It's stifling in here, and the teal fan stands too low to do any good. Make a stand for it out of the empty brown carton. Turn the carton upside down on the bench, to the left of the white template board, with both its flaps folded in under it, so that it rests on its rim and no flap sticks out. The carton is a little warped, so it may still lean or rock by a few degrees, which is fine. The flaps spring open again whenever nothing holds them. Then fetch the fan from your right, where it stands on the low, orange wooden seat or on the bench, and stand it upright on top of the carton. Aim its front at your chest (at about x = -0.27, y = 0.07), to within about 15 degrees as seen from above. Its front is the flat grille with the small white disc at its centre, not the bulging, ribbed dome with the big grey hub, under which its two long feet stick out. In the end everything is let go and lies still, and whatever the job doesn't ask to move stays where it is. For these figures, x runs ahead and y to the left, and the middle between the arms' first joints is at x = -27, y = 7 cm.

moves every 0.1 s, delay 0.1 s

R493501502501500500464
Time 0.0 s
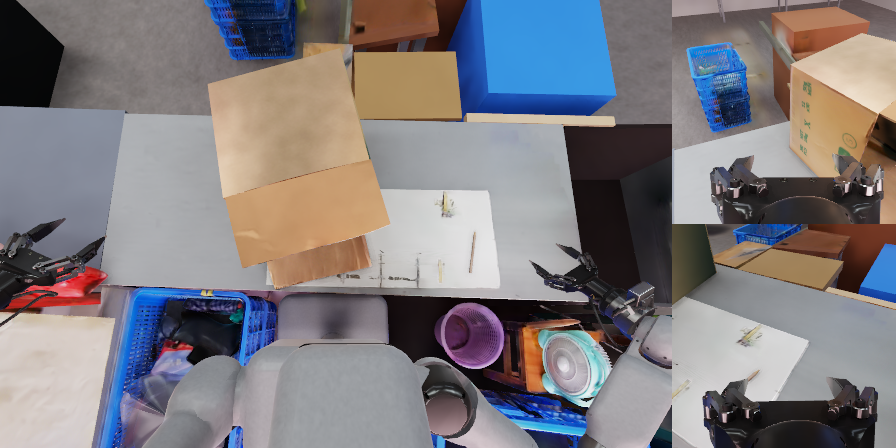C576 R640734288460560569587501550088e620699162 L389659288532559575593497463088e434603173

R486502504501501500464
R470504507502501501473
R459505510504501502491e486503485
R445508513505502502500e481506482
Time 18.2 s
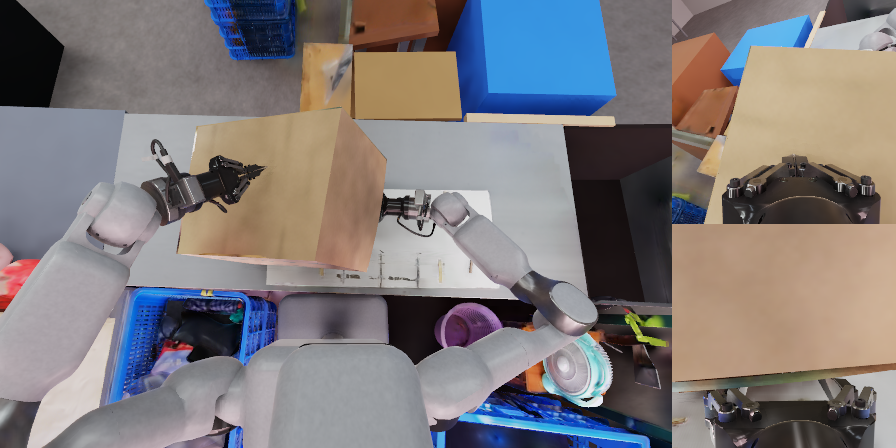C576 R507751325404526513513500599087e628703245 L470677324557565551532539414000e400608201

R516516498e501506492 L534517496
R518512499500501498500 L530517496
R520511497500501497500 L529517495
R521510496500500496500 L526516496
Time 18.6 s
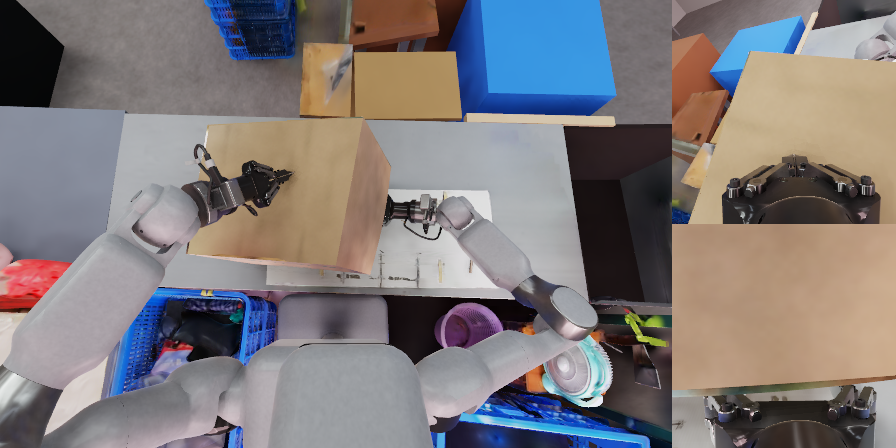C576 R514758324405530513514500599087e629704242 L483682324557566550532538413000e406604207

R520509496500500496500 L525517495498502501500e518491514
R522506497500500497500 L522518495498502501500e518491514
R524503497500499498500 L520520494
R529500497 L517521493
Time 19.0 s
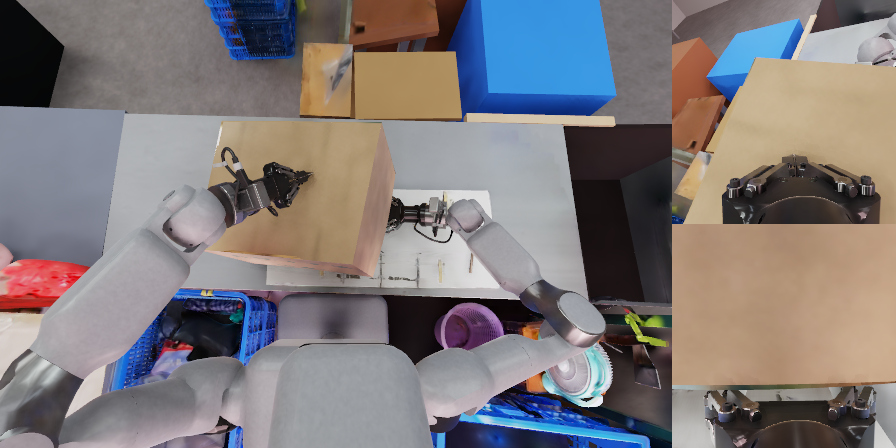C576 R523764322408536512513500599087e631701239 L492685325557565550531539414000e411601212

R533498497501500499500 L515521492497501501500
R530495497e505497485 L511519493497500501500
R525494498e503499486 L509515494
R518484500502501504500 L503507493
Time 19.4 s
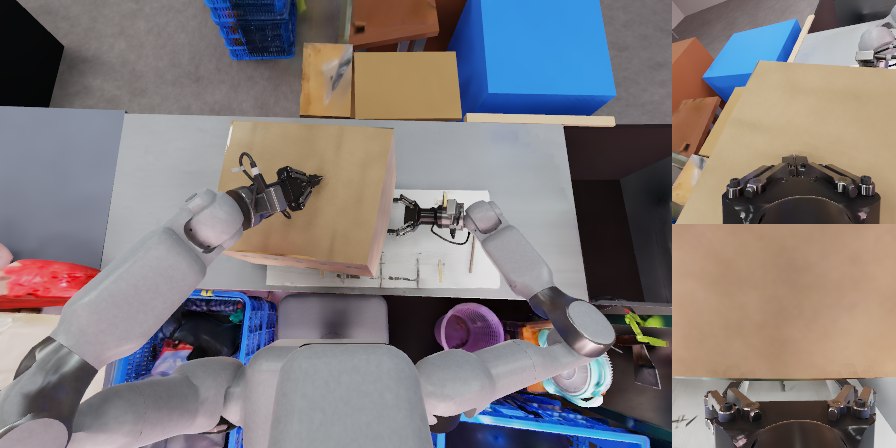C576 R535765320408538512513501599087e633699234 L498690324557565550532538413000e414600215

R512475501503501507500 L497499492
R505472501503500509500 L490487490
R500473503503500509500 L486479488
R499483503502500505500 L491484493
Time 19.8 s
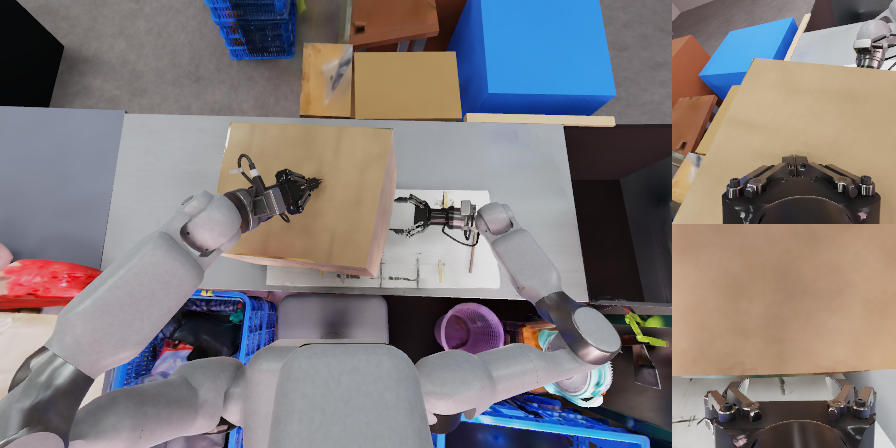C576 R540758320405530513514501599087e634698231 L497687320557567548531537412000e413600212

R500494501 L497492500
R501498500
R500497500
R500497500
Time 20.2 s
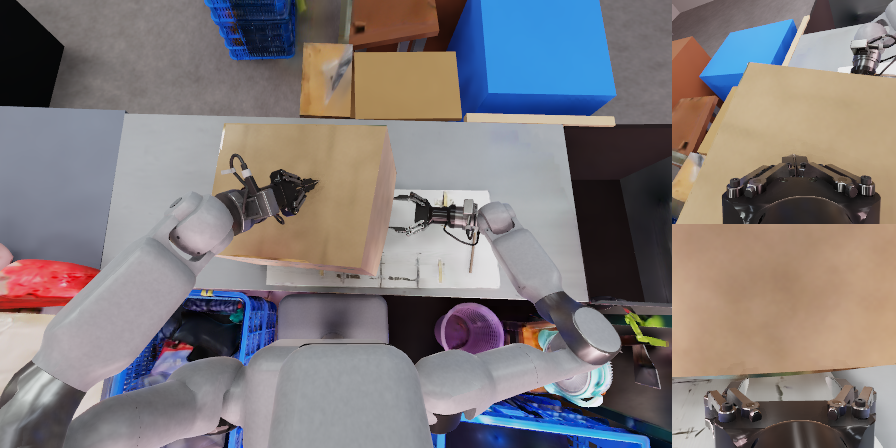C576 R540756320405527513514500599087e634698231 L495684319557567548531537412000e412601208

R500498500
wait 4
R500504500500500499500 L492494496
R501508500500500498500 L484488493
R501515500499501496500 L469476488
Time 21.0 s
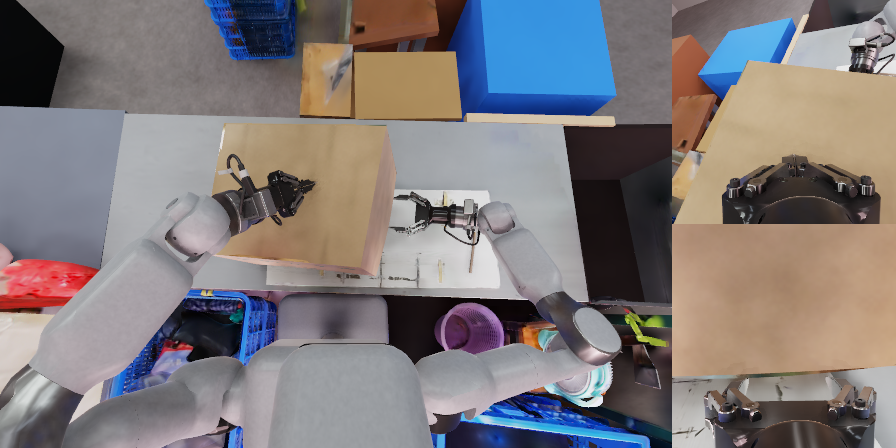C576 R540756320405528513513499599087e634698231 L493683318557567548530537412000e411602205

R501521500499502495500 L458468483
R501523499499501494500 L448466478501498498500
R500522498498501494500 L442470474501496498500
R502520499498501495500 L439482468500494496500e481537439
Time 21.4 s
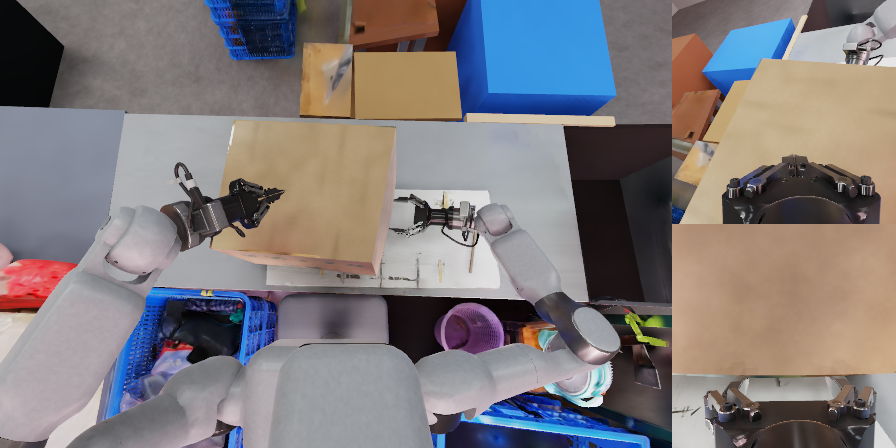C576 R541763321408535515515499599087e634698231 L476673309557568547531536412000e402610189

R504518498499501495500 L439491465500493495500
R510514497499501496500 L439500463499492494500
R514508496 L440501463499491494500
R519504496 L440502463499491494500
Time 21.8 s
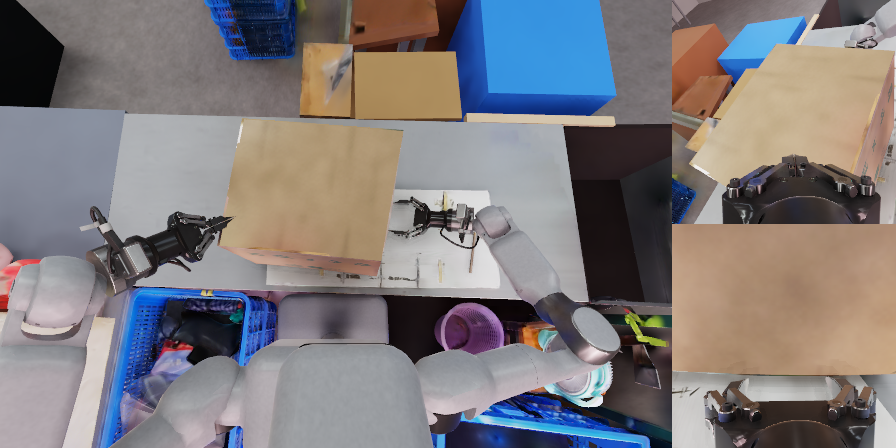C576 R543768320410540515516499599087e634698231 L452671293556565551541532415000e399626165

R522503495 L438503463499491494500
R518493494500502502500 L437504465499491494500
R513483493501503506500e503494484 L437505466499491494500e524521468
R507476492501503507500e504493483 L436509467499491495500e522516475
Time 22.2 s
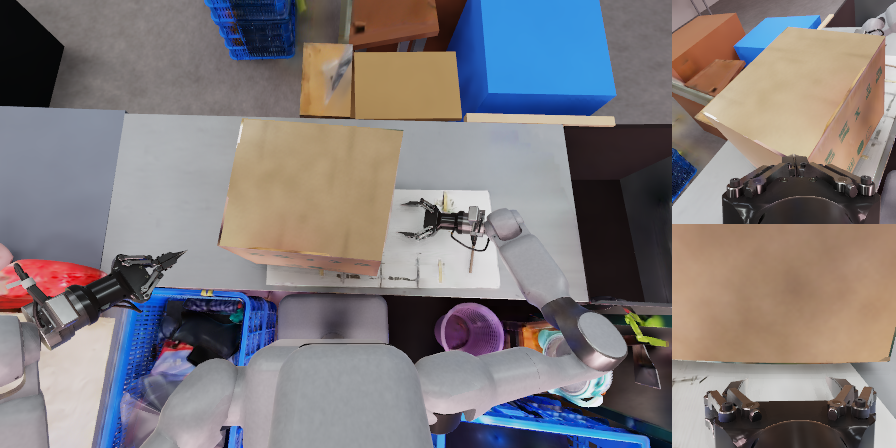C576 R550766319409537517518499598087e635696228 L428673277555562556553526419000e405639148

R503474492501503508500 L435513468499491495500
R501480493501502506500 L436519471499491494500
R500490494500501503500 L436524474499491495500
R500496497 L438531478499492495500e500501499
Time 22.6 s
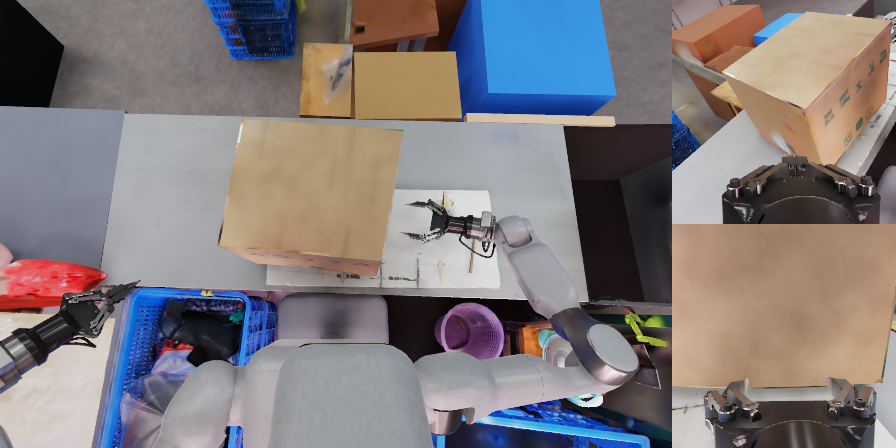C576 R551756316406528521522499598087e637692223 L401681262552560561564520426000e410645141

L440536481499492495500e494497505
L450535484497493496500
R500502500 L460528488498495497500
R500502500 L473517493500497498500
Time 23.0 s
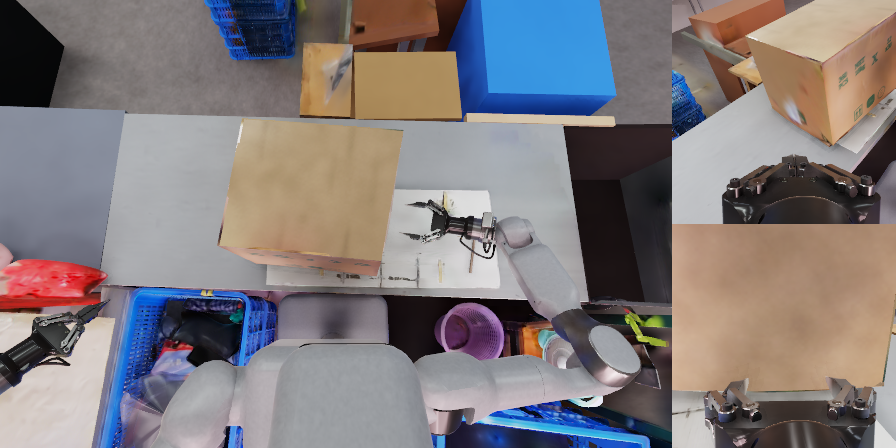C576 R551755316406528521522499598087e637692222 L381694255550558564571515431000e408645142

L482511496e496492507
L492505498e500489506
L497503499
hold
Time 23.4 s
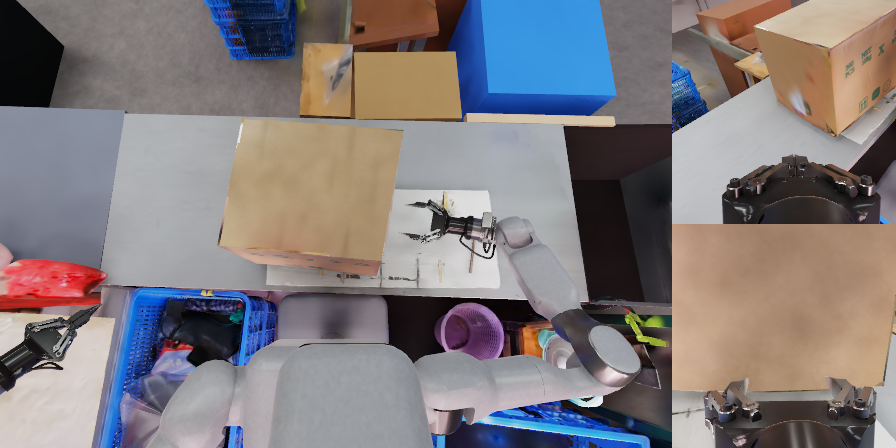C576 R551755316406527521522499598087e637692222 L377697253550557565572514432000e406644143

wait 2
R495501501
R489501502
R479500503
R473499504
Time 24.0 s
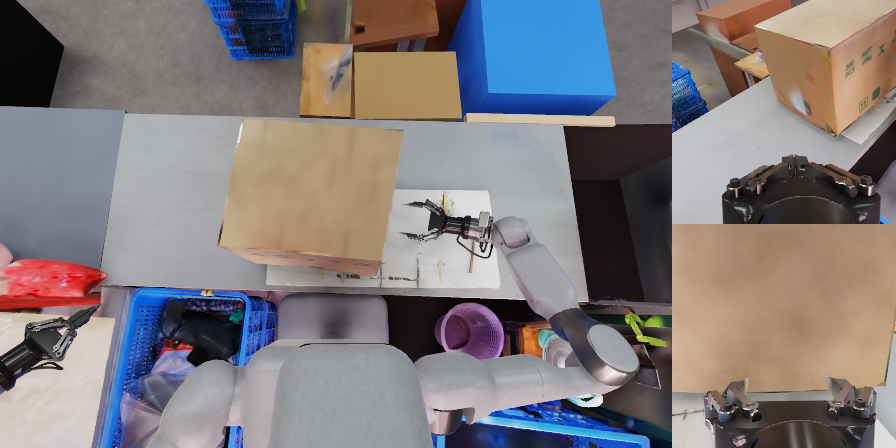C576 R549756317406528522522500597087e637693223 L377697253550557565572515432000e406644143

R469498504
R469498504
R465497505500497500500
R460497504500496500500
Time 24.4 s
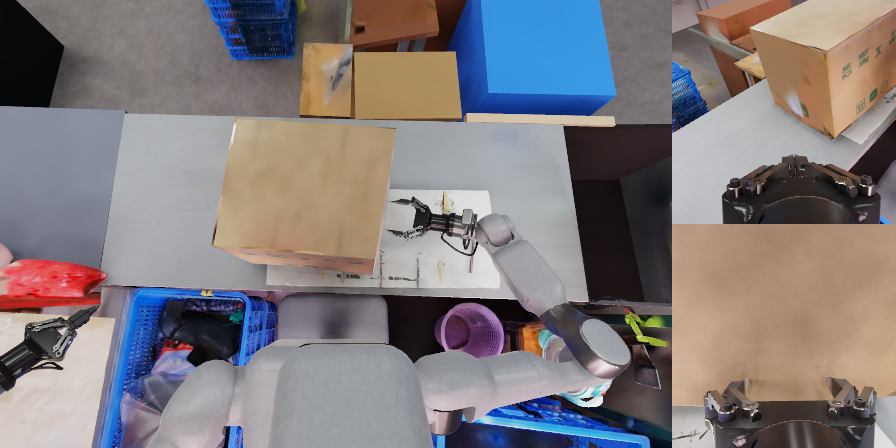C576 R538757319407529522523500597087e635696226 L377697253550557565572515432000e406644143

R452495503501496502500
R448496500501496502500e490528515
R500500500500500500500
R500500500500500500500
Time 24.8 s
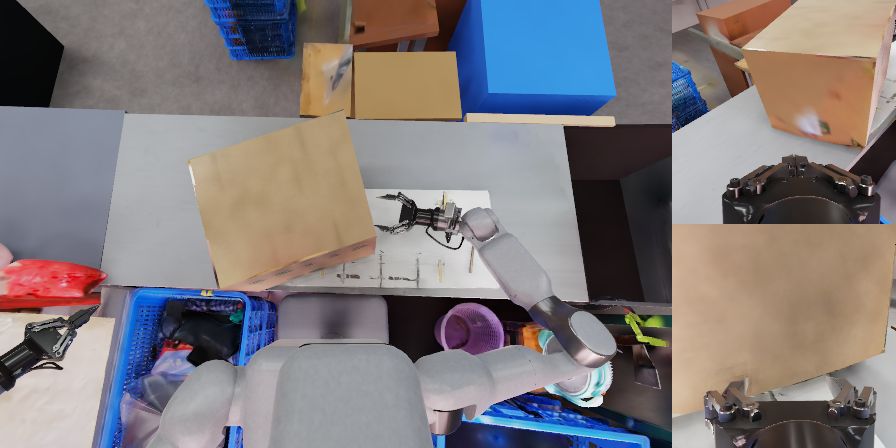C576 R529759324408532522523499597087e634701230 L377697253550557565572515432000e406644143

R509500491
R504498495
R502499499
hold
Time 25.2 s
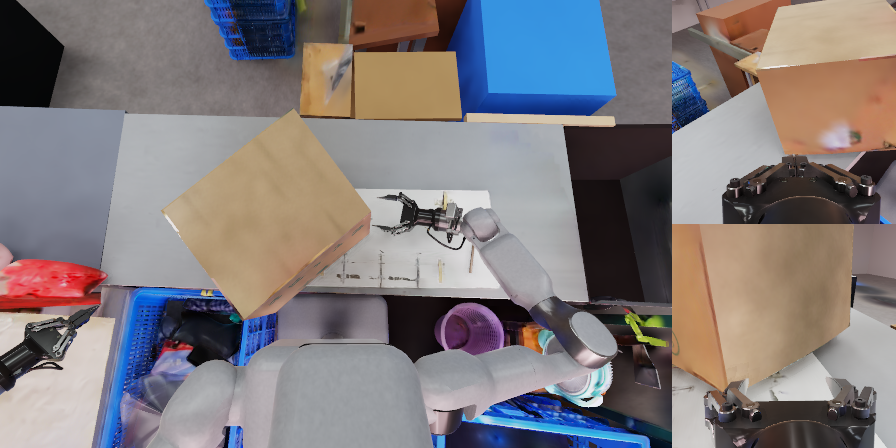C576 R531759322408532522522499597087e634701229 L377697253550557565572515432000e406644143

hold
R507496497500502501500
R514494494500504501500
R526491486500508501500
R532486480500512502500
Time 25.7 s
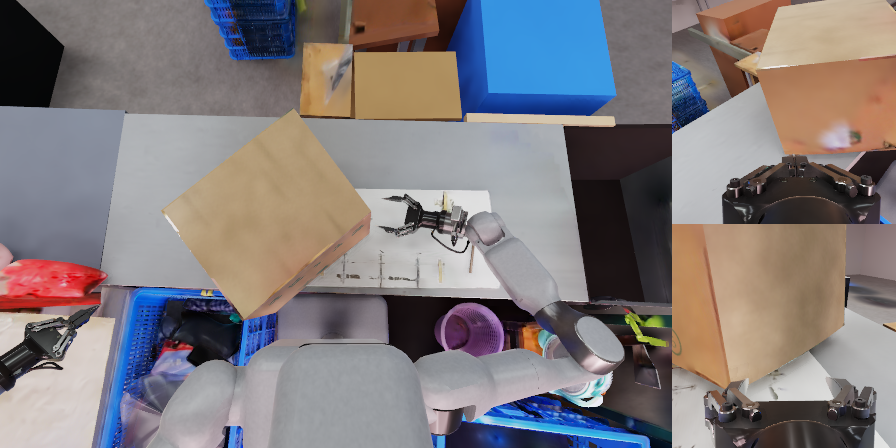C576 R536757321408531526527499596087e635696225 L377697253550557565572515432000e406644143

R521490471500515501500
R503495464499516500500
R483498456498516501500
R475499456499516501500
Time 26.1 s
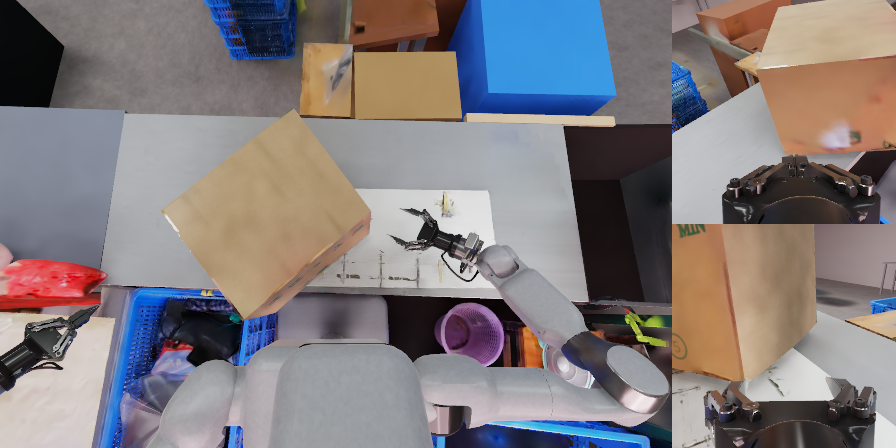C576 R544754312417530548550498587087e638678213 L377697253550557565572515432000e406644143

R465501456498515501500
R463501461498515501500
R456500470499512502500
R452502478499509502500
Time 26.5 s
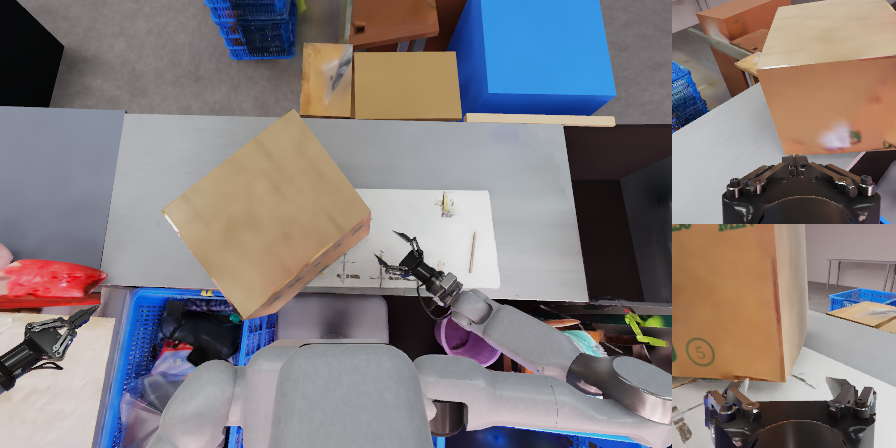C576 R534755298431531566569498573087e638670210 L377697253550557565572515432000e406644143

R455501486499507502500
R460501490499506502500
R472500494499503501500
R482499496499502501500
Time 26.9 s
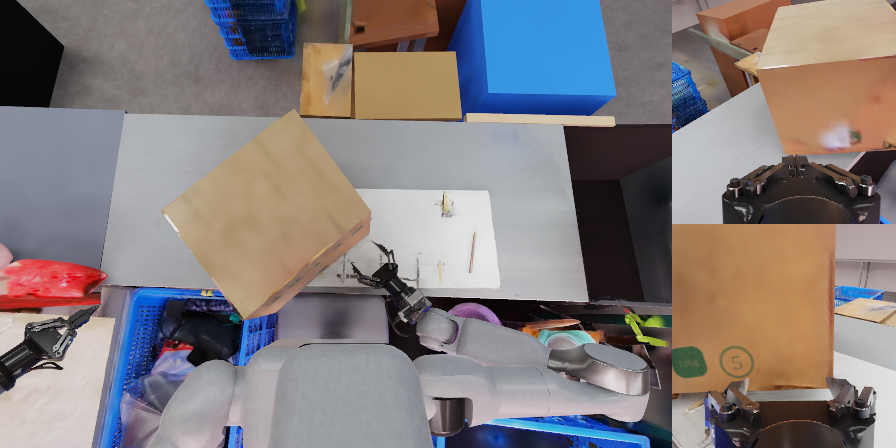C576 R519757292438531572576499565087e638685214 L377697253550557565572515432000e406644143

R493499499
R496499498e499506496
Re500502495
hold
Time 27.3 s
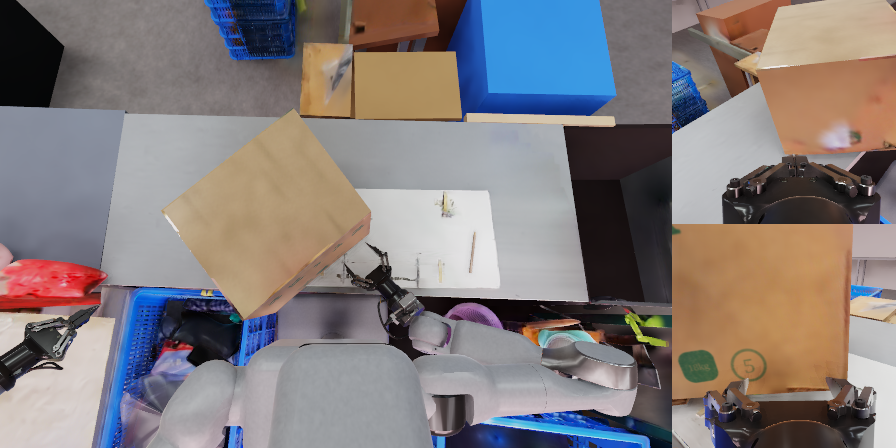C576 R516757292440532573577500564087e638690215 L377697253550557565572515432000e406644143

R499498500
R498498500
hold
hold
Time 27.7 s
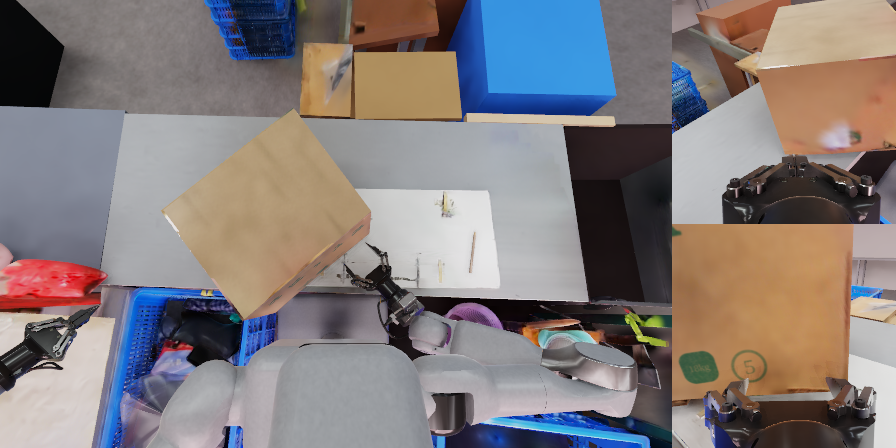C576 R515757292439531573577500564087e638690215 L377697253550557565572515432000e406644143

hold
hold
R499500502
R497500504
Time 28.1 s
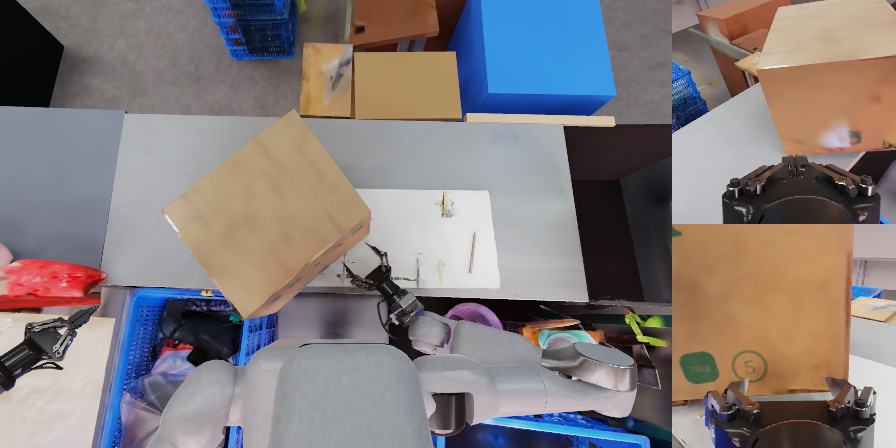C576 R515757292439531573577500564087e638691215 L377697253550557565572515432000e406644143

R496500505
R497500505
R498501506
R498501506501500500500
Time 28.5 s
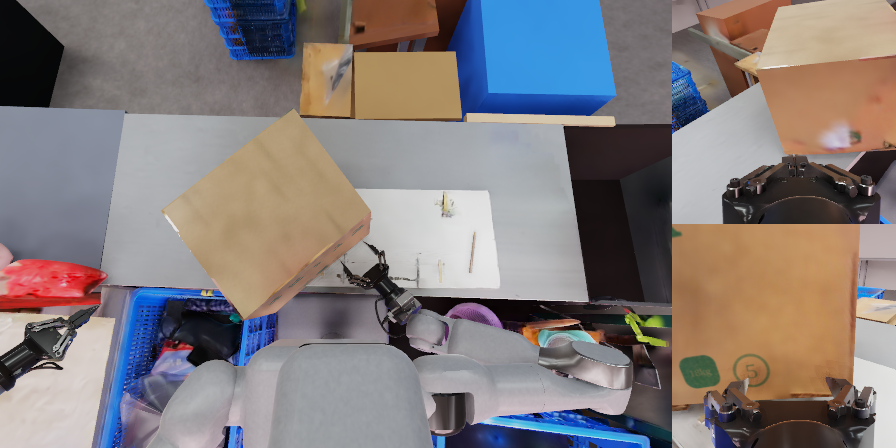C576 R513757293439531573577500564087e637693215 L377697253550557565572515432000e406644143

R498500506
R499500506500499500500
R499500507
R499500507501499499500
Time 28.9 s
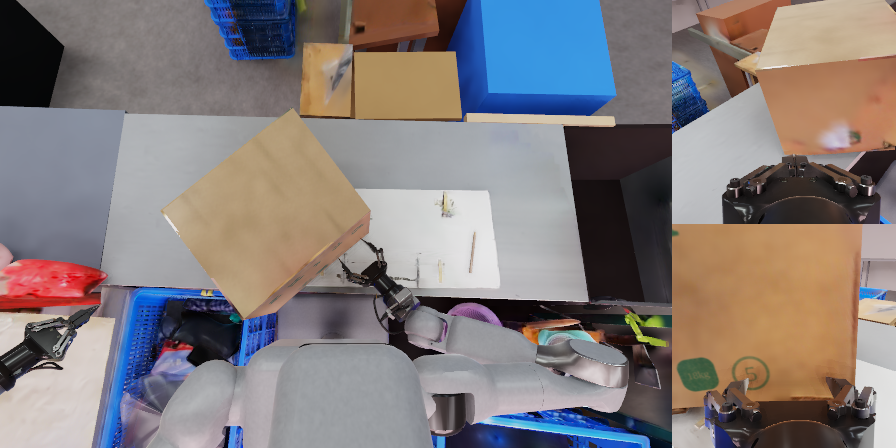C576 R512757295438531572576500565087e637695216 L377697253550557565572515432000e406644143

R499501507501499500500
R499501506
R499500507500499500500
R499500507
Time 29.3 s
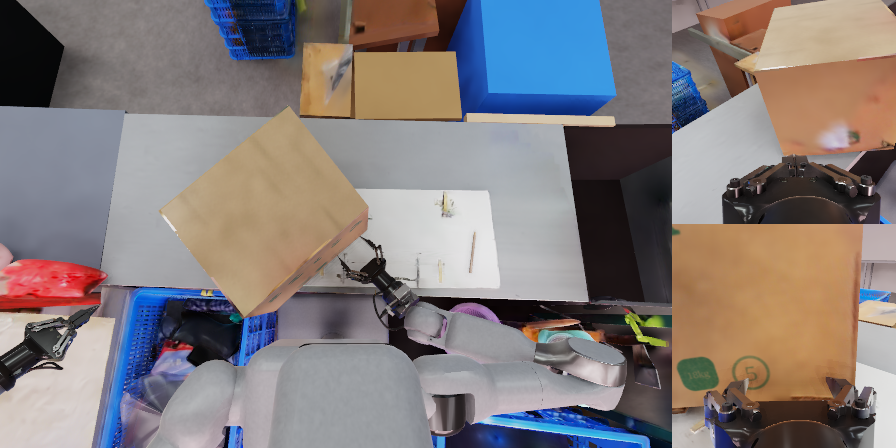C576 R511757296437531571575500566087e637696216 L377697253550557565572515432000e406644143

R500500508500498500500
R500500508
R501500508501499499500
R500500507500499499500
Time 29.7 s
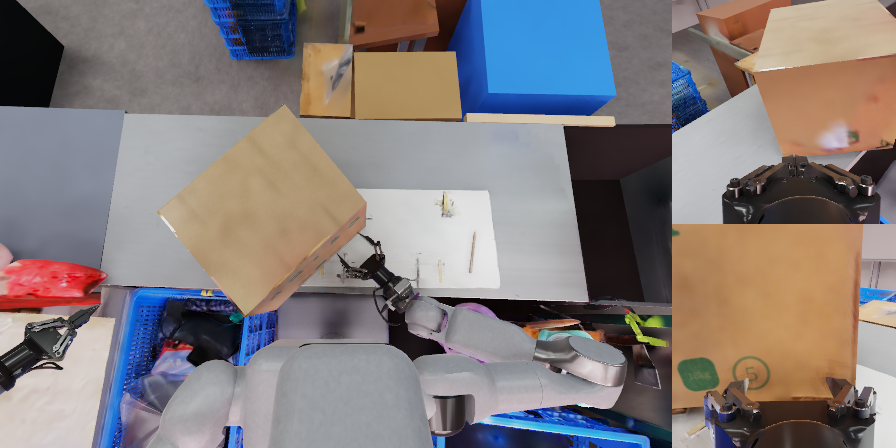C576 R510757299435531570573500568087e637696217 L377697253550557565572515432000e406644143

R499501507500498500500
R499500508
R500500508500499500500
R499500507
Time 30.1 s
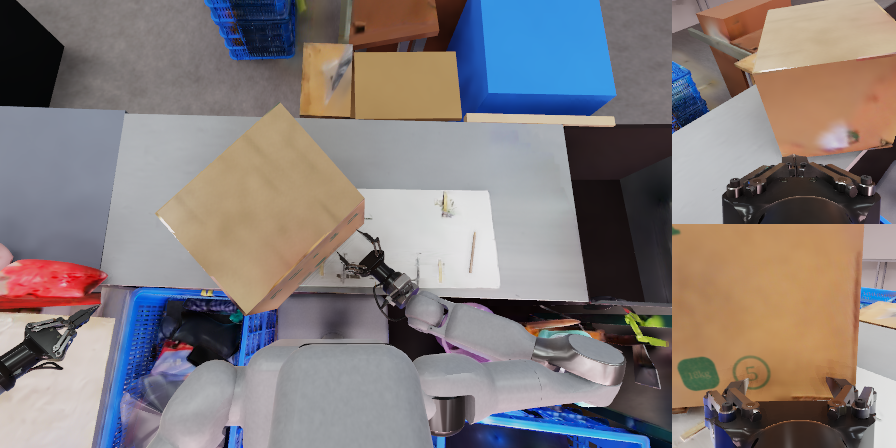C576 R510757301433531568571500570087e636697218 L377697253550557565572515432000e406644143

R499500508501499500500
R499500507
R500500507500499500500
R500500507500498500500
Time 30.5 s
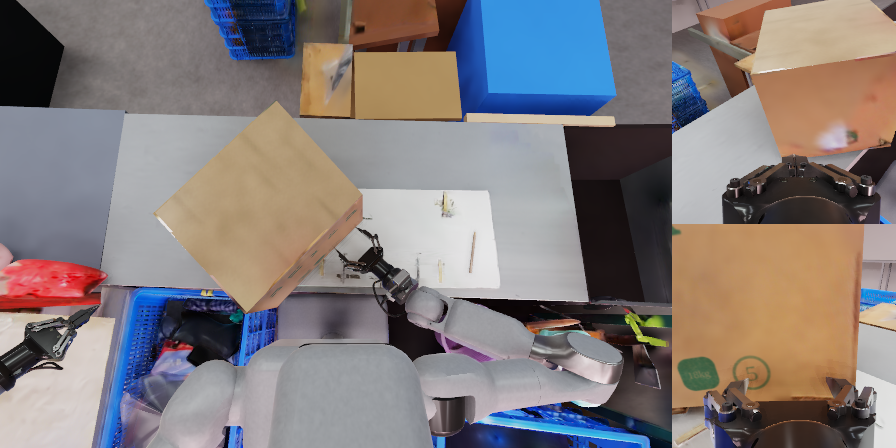C576 R509757303432531567570500571087e636698218 L377697253550557565572515432000e406644143

R500500508
R499500508500499500500
R499500507500498500500
R500500507
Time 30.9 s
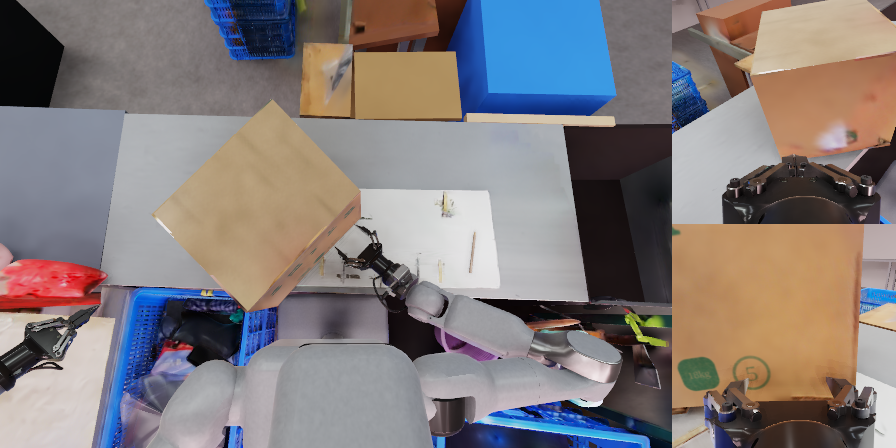C576 R508757305430531565568500573087e636699219 L377697253550557565572515432000e406644143

R499500507
R498500507500499500500
R498500507
R499500508500498500500
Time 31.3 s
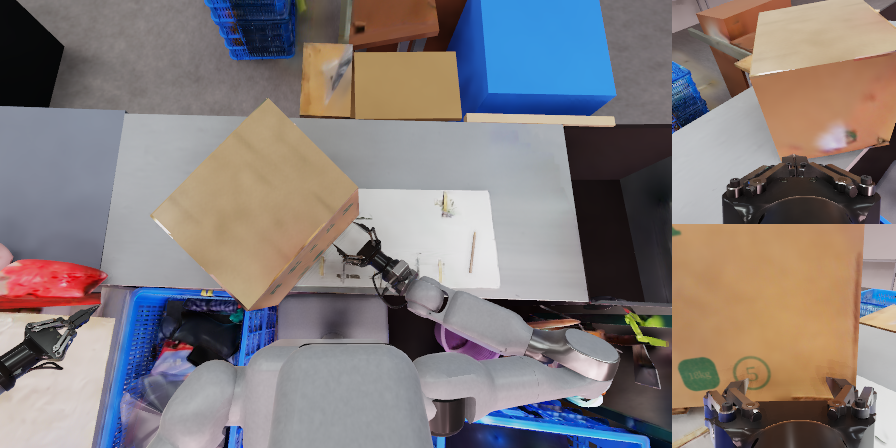C576 R507757307429531563566500575087e635701220 L377697253550557565572515432000e406644143

R499500507
R500500508
R500500505
R500500503
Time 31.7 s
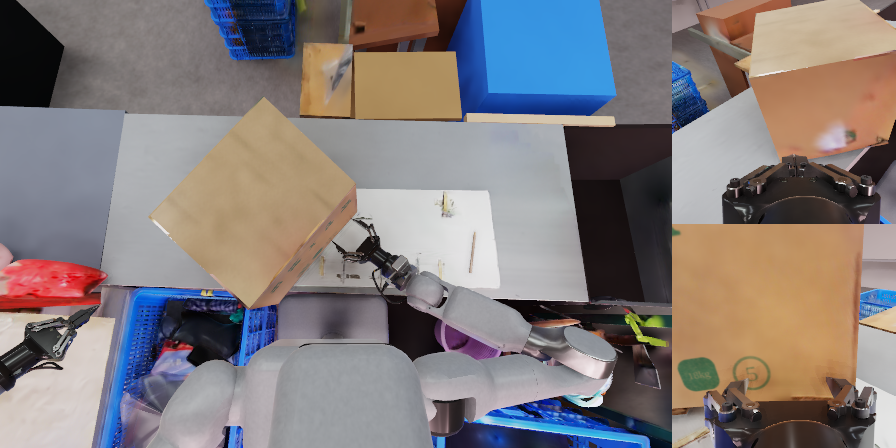C576 R506757309428531562565500576087e635702221 L377697253550557565572515432000e406644143

hold
hold
R501500502
R501500502
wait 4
R497500504500498500500
R494500508500497500500
R487500516500495500500
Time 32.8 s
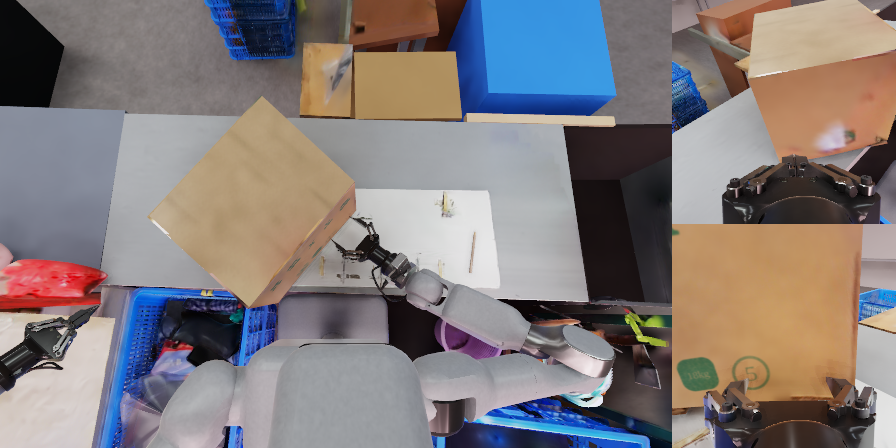C576 R505757310427531561564500577087e634704223 L377697253550557565572515432000e406644143

R481500521500493500500
R477499526501492500500
R476500528501491500500
R475500528500491500500
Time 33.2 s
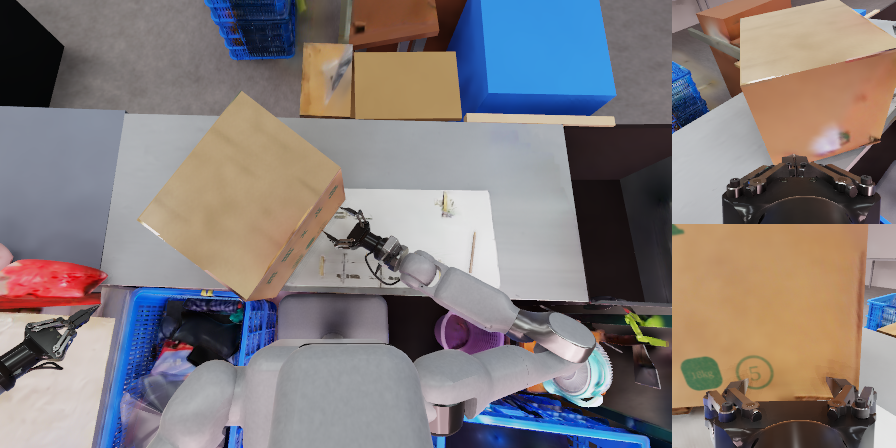C576 R496757318421531553555500583087e630712230 L377697253550557565572515432000e406644143

R475500527500492499500
R473500525500492500500e477527528
R472500524501491500500e475526528
R472501524500491500500
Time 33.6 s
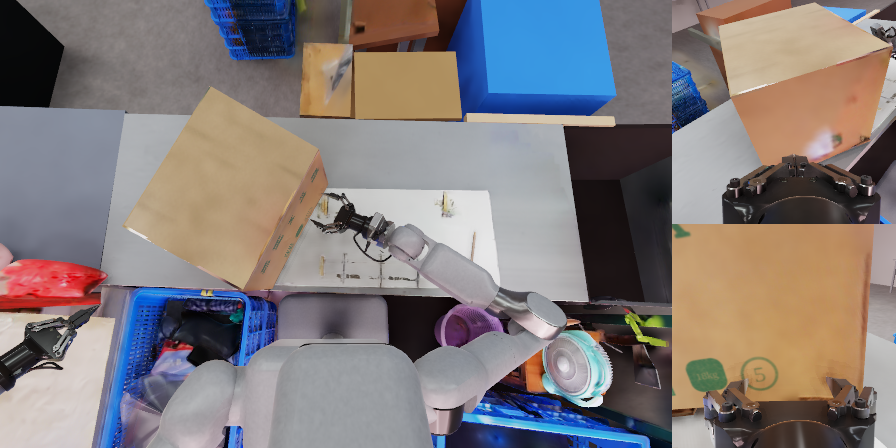C576 R484756327415531542544500590087e621722242 L377697253550557565572515432000e406644143

R472502524500491499500
R470502522500491499500
R469504520500491500500
R468504518500491500500e468512530
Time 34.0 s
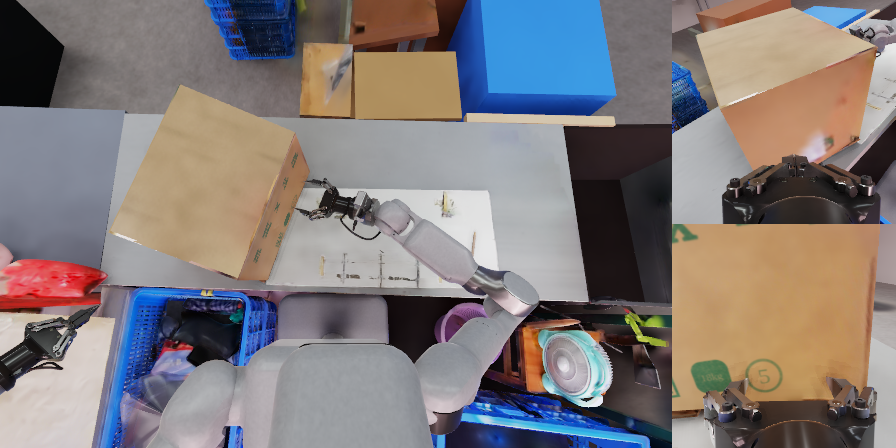C576 R472756336410530530532500595087e609727255 L377697253550557565572515432000e406644143

R468504517500492499500e467510529
R468502516500492499500
R467502516500491499500
R469504513499491500500
